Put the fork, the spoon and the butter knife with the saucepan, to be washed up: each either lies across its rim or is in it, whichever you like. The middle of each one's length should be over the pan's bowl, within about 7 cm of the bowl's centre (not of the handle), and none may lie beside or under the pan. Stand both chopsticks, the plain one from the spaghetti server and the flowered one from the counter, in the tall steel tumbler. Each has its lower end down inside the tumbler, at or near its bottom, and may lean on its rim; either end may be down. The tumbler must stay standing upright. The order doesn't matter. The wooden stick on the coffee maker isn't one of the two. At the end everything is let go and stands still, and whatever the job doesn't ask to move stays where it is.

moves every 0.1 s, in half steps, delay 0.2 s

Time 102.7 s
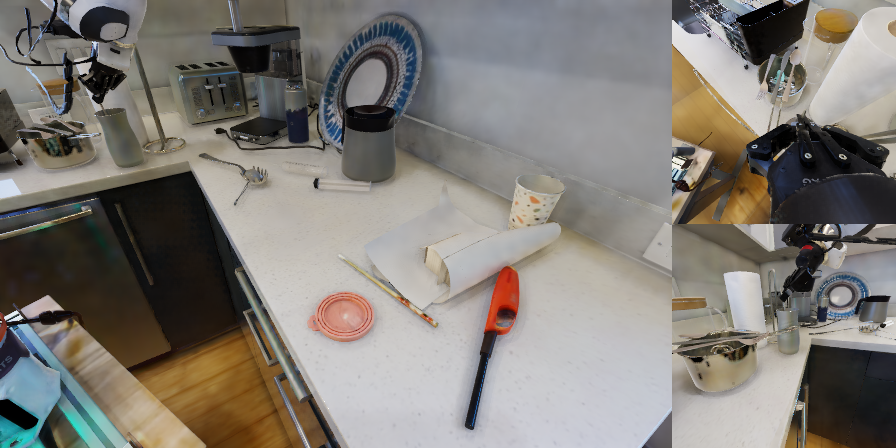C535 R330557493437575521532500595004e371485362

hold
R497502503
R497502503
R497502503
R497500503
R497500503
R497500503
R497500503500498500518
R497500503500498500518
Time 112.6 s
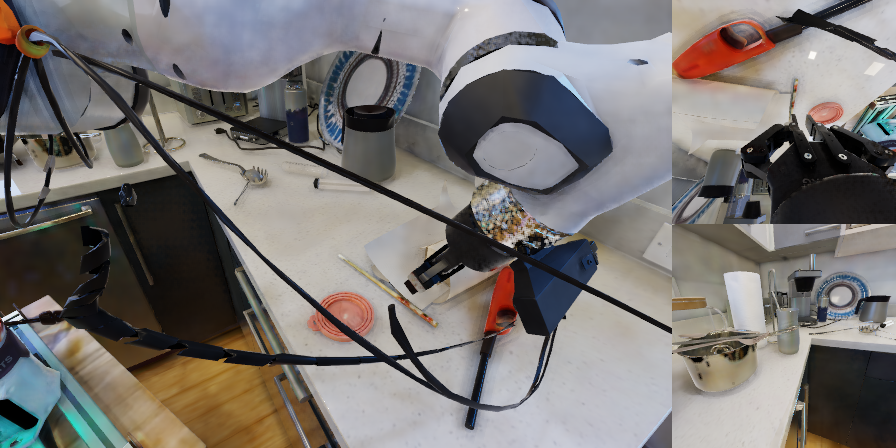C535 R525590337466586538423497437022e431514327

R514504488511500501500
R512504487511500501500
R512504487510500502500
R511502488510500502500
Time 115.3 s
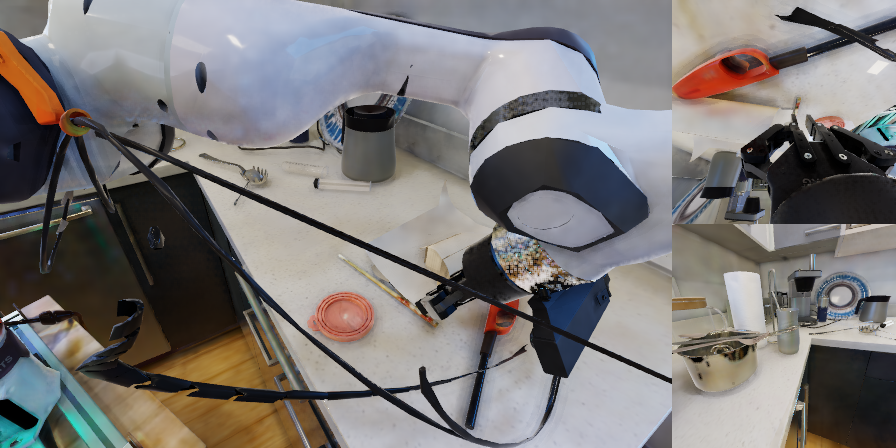C535 R528597334464584541423499436022e436524322

R506524500
R504524502
R504526502
R503524503
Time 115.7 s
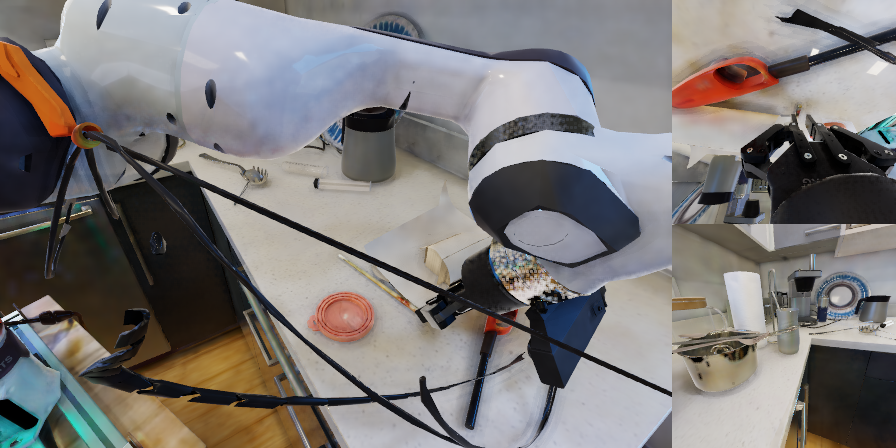C535 R529600334464584541423499436022e437526322

R503520503
R501514502
R501510502
R501508502
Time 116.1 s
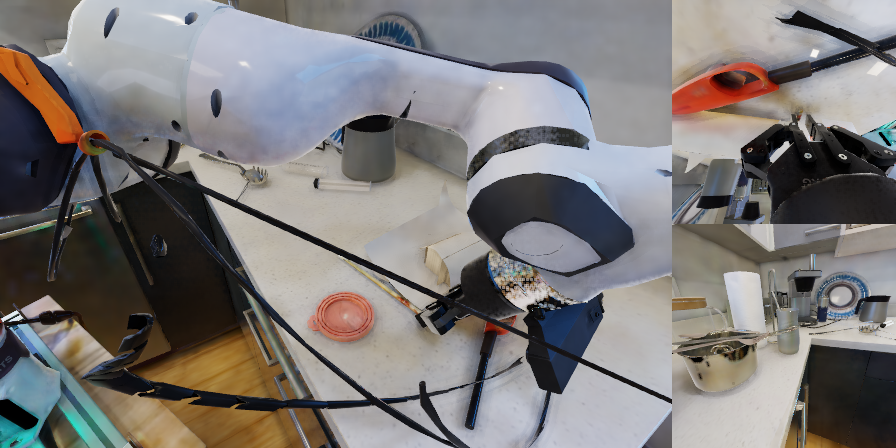C535 R529603334464584541423499436022e437527322

R501506502
R501506502
R500504503
R497500503
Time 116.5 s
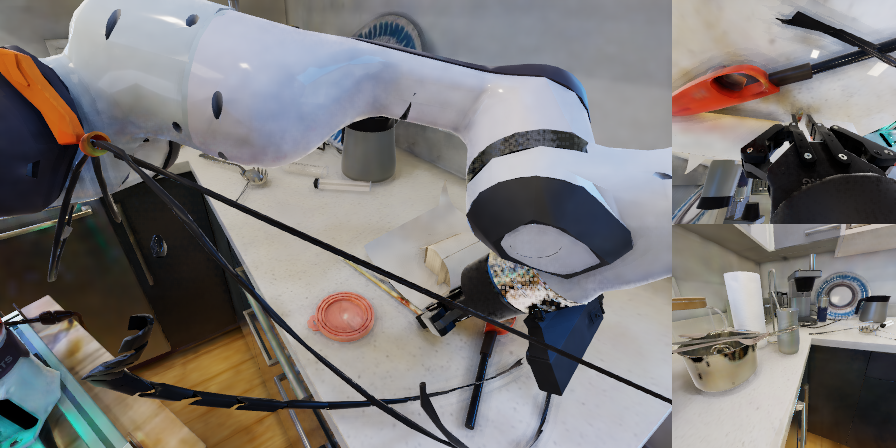C535 R530604334465584541423499436022e437527322

R497500503
R496500501
R496500501
R496500501
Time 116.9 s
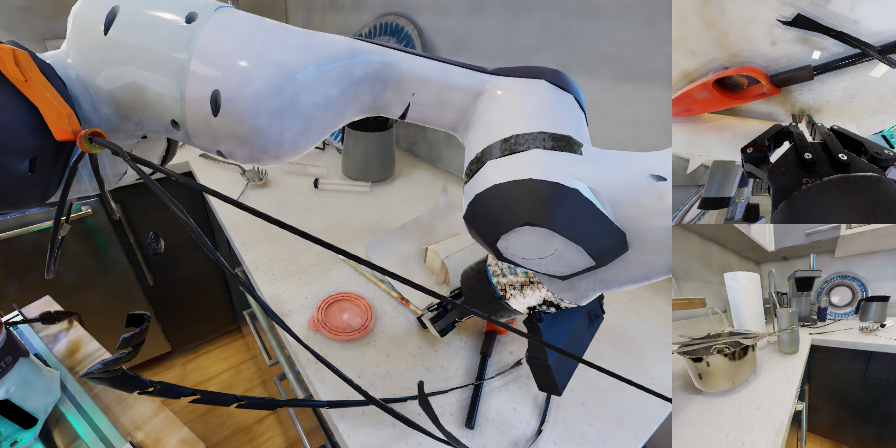C535 R530604334466585541423500436022e437526322

hold
hold
hold
R499500496
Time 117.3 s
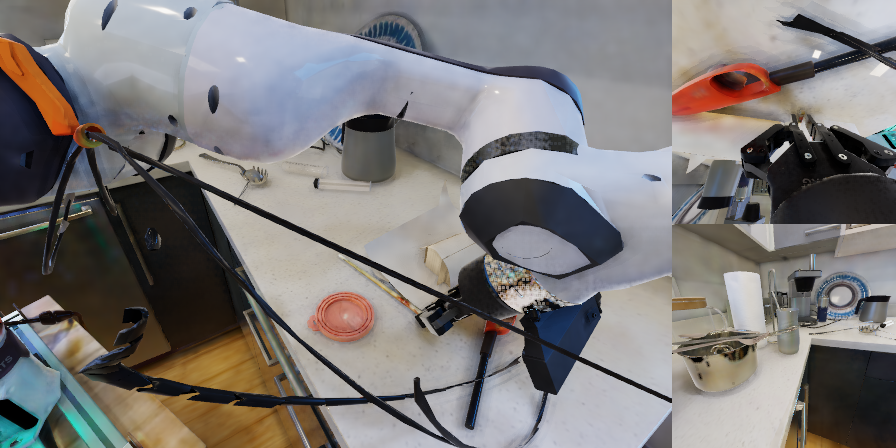C535 R529604334466584542423500436022e437525322

R499500496497500500478
R499500496497500500478
R500500497497500500481
R500500497500502500491
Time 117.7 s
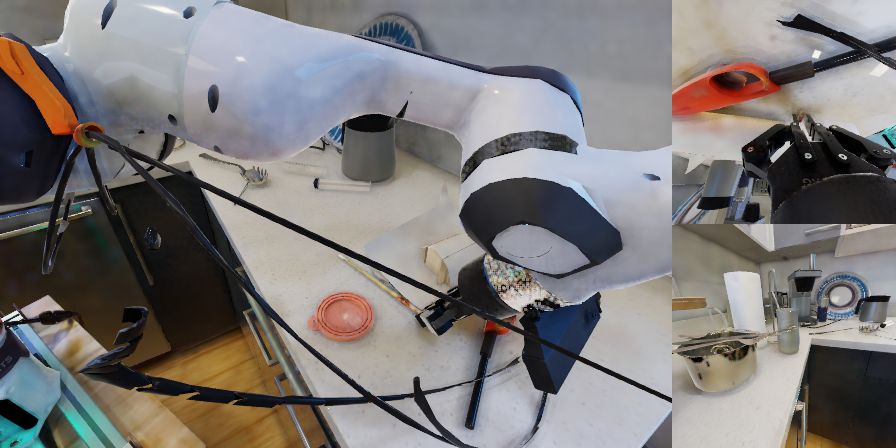C535 R529604334466585541423500436014e437525323

R502500499500502500493
R502500499500502500493
R502500499500502500493
hold
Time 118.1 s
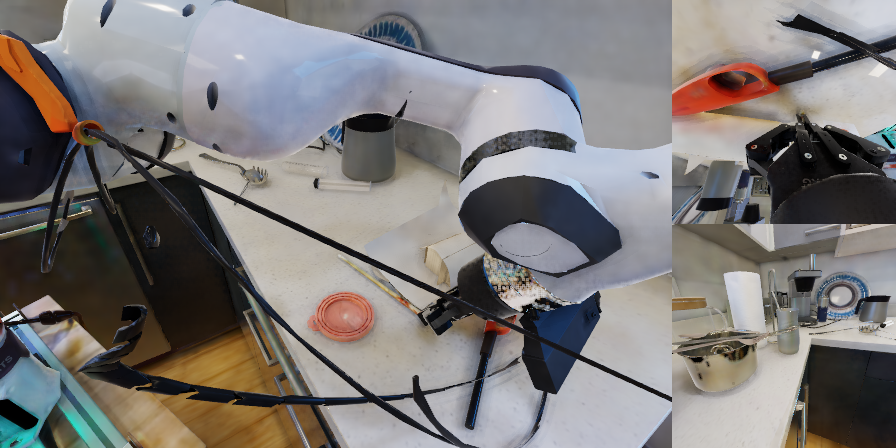C535 R529604334466585541423500436007e436524323

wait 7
R496484495
R492468491
R485444489
R480424486
R452410512
R425402539498500501493
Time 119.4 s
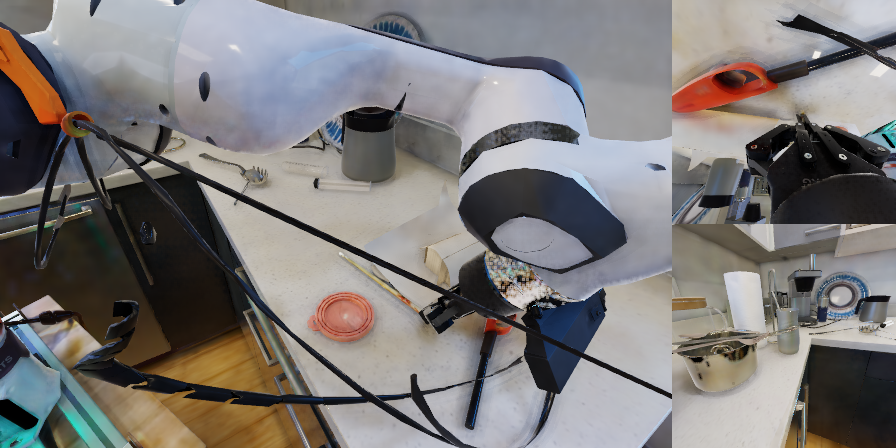C535 R529601333467585541422501437007e435522323

R410412557497504503493
R403426568494508500493
R403442566493510498493
R402454558492516497494
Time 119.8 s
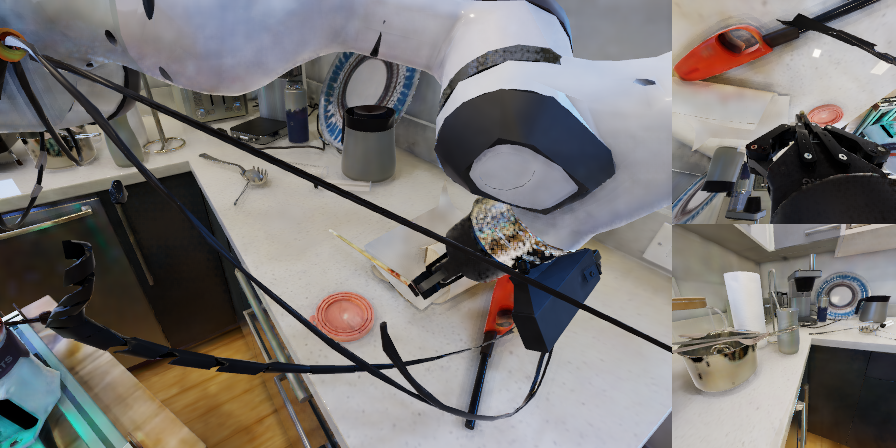C535 R523589337468585541421501438007e428510325

R403460556492520497493
R404460551490524495494
R406460553489528494494
R407458552486530493494
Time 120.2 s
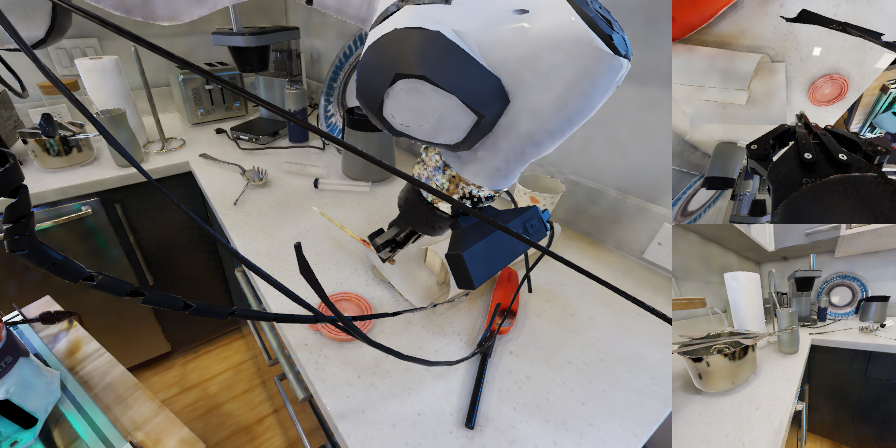C535 R512582348473588540417500444007e414495330

R408458553485532492494
R411458553485532492494
R413458552485534492493
R417460551485534492494
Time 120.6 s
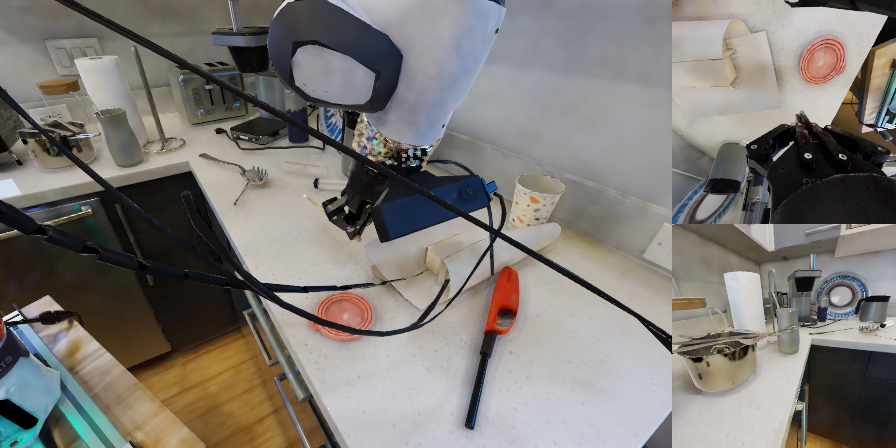C535 R501578356481591537410499457007e398483331

R418458552485534492493
R421458553483534493493
R424458553483534493494
R428456552483534493494
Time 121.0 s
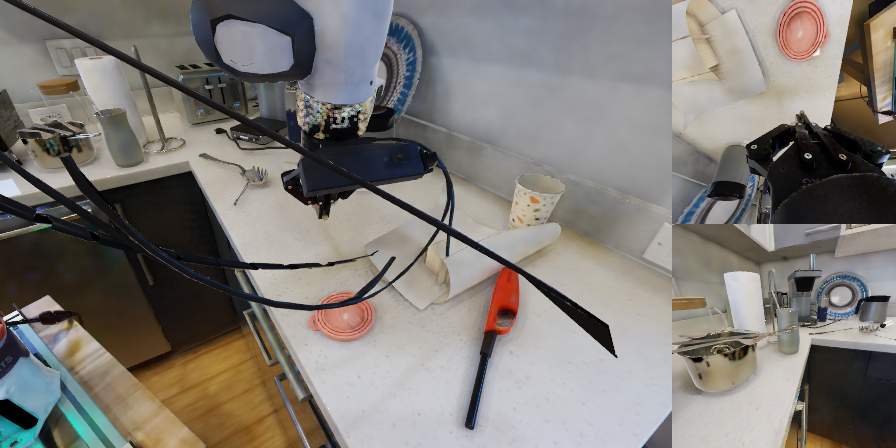C535 R488574365489594531404498473007e382477327

R431456552483534493494
R434456549483534493494
R437456549482534494494
R438456551483536496493
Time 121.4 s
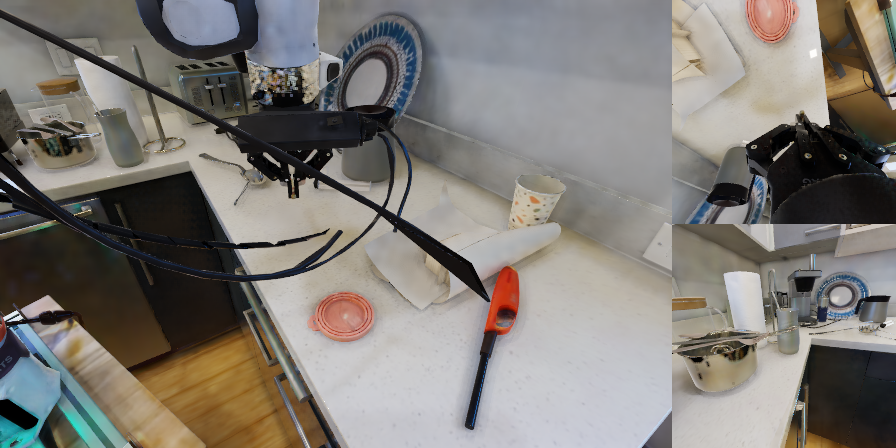C535 R476570374495597524401498488007e369474323

R441456551483536496494
R443456550483536499494
R441454548482536500493
R440454547481534503494
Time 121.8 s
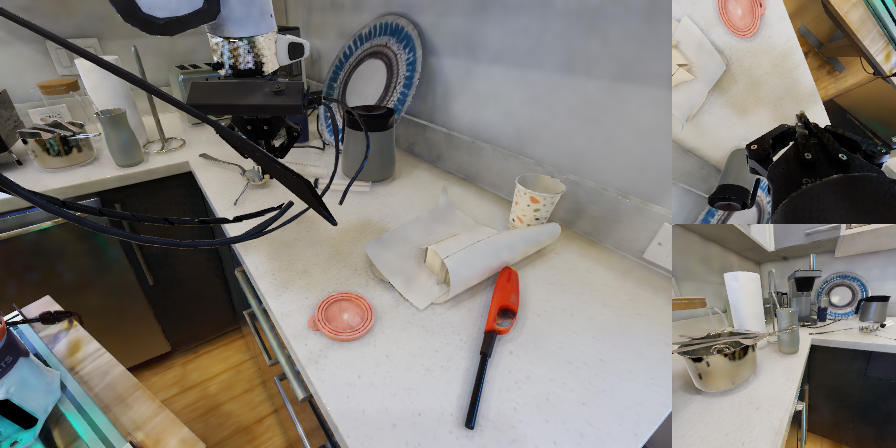C535 R466565383500599516400499505007e360474321

R439452548481534503494
R439450548480536504494
R443446550480536504494
R445444553481536506494
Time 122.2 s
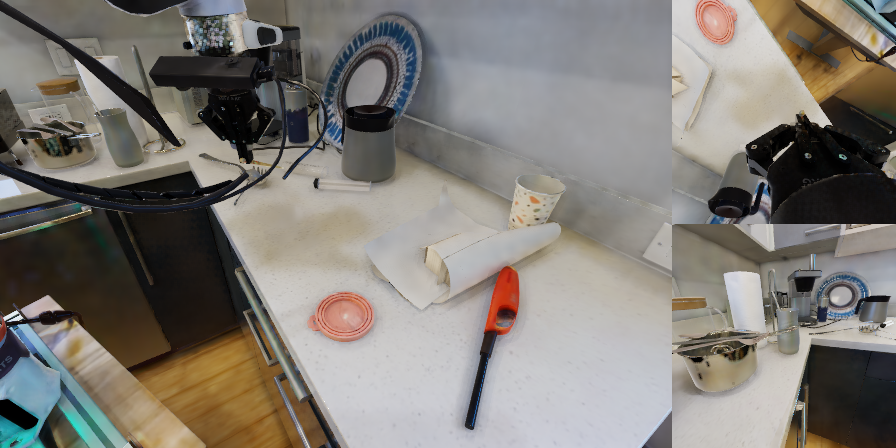C535 R454561391501600507402500521007e355474321

R447442554481536506494
R448442556481536509494
R448442559481536509493
R450444562479536510494
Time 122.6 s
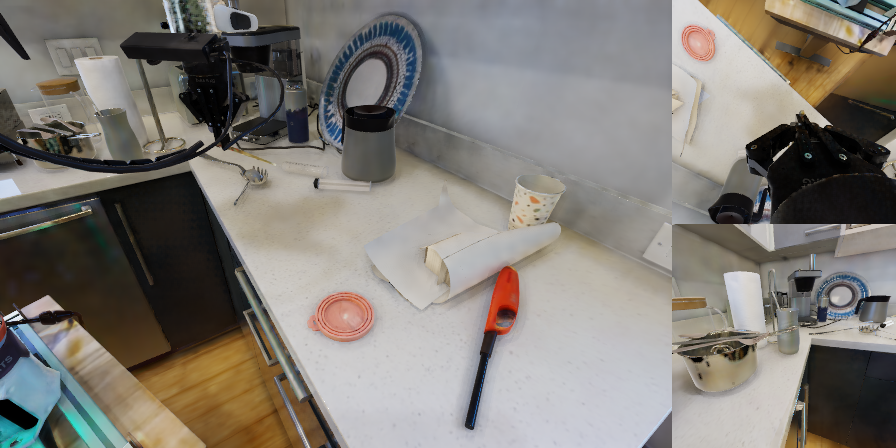C535 R443557399499600499407500538007e353474322

R453446565481534511494
R453448568482534513494
R453448570482534513494
R450446570483536514494
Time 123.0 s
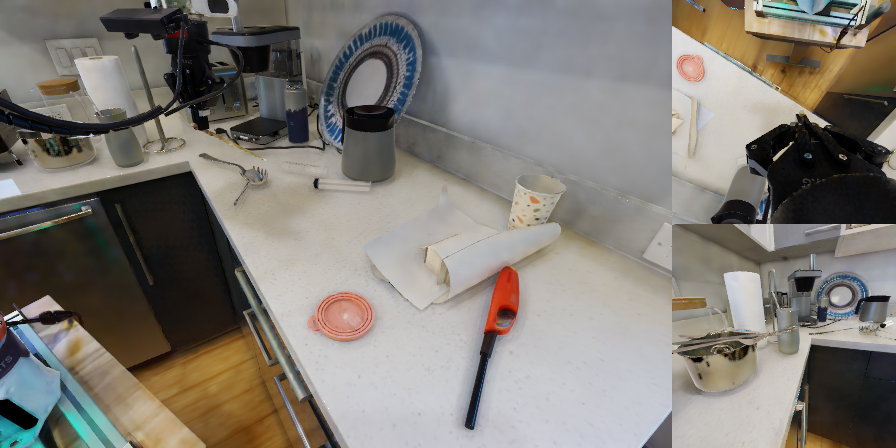C535 R432551406495600491415500553007e354474324

R445446574485536516494
R442444577486536517494
R441444578486536520494
R441444578487536522494
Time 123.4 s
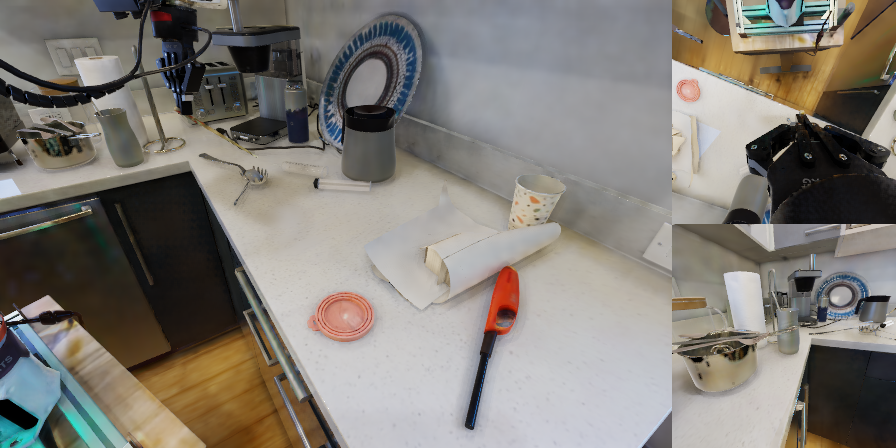C535 R422546414490598485425502566007e358474329

R441444578488536523494
R439446577488534523494
R438444575488534523494
R437444576490534522494
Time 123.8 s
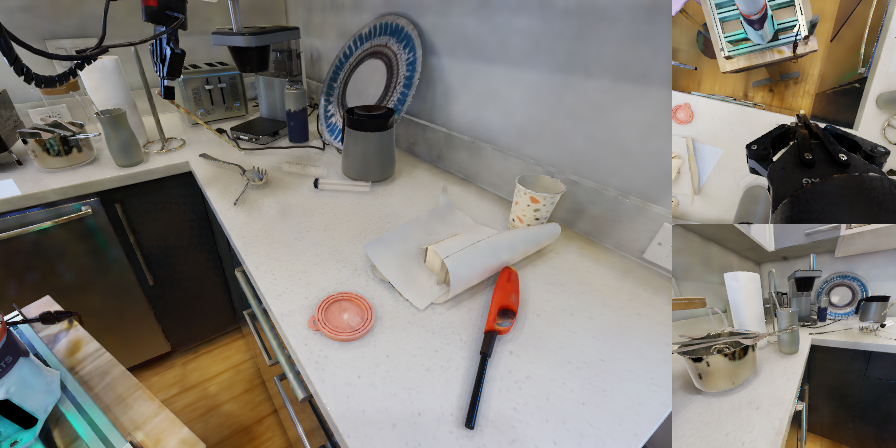C535 R412541423480596482437501578007e363475334

R437444576490534522493
R435446575490534522494
R435446575488534523494
R437446574490534525494
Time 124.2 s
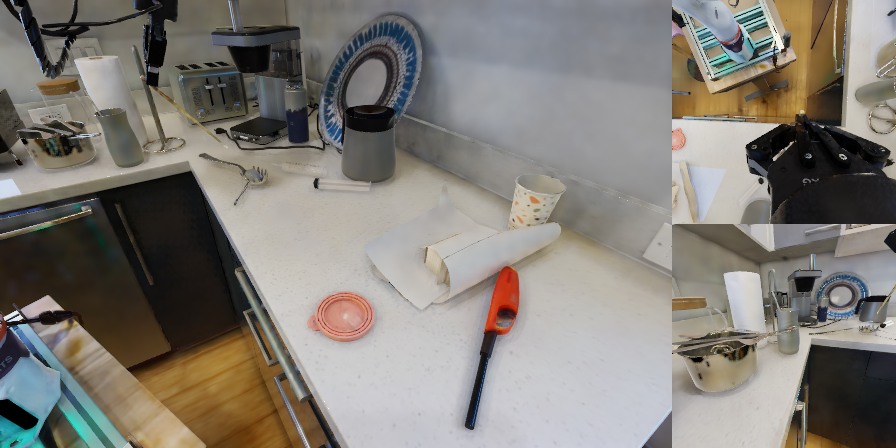C535 R401536433470594483451500587007e368476339

R437446574490534525494
R435446572493534525494
R436448569493532525494
R436448569493532525494
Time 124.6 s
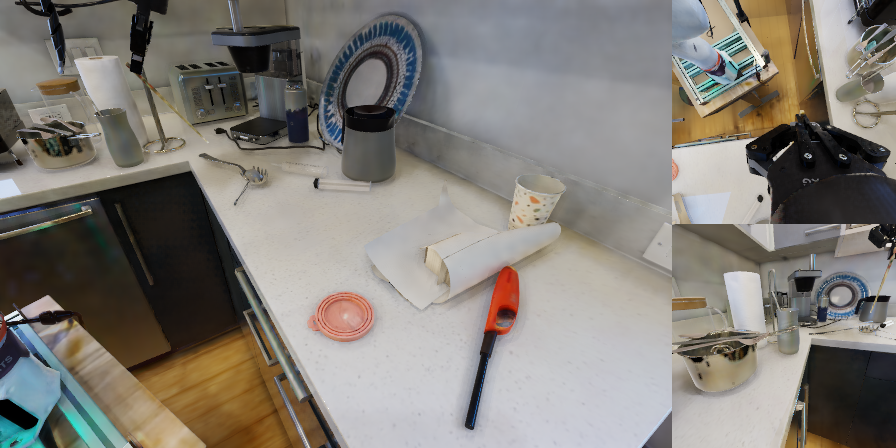C535 R390531442459590486467500594007e371478344

R434448571494532524494
R435450572494532524494
R437452576497532524494
R437452576498534523494
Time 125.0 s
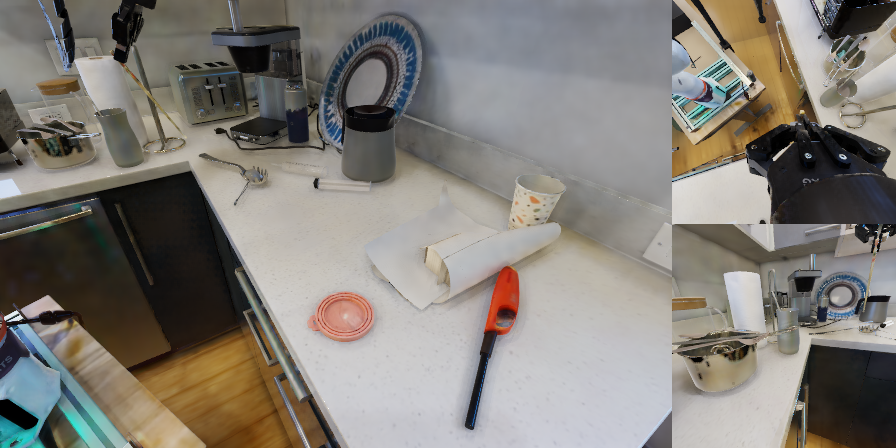C535 R379526451449586491483500599007e373479347

R438454578500534524494
R437454576500534524494
R435456575501534523494
R433460572501532523494
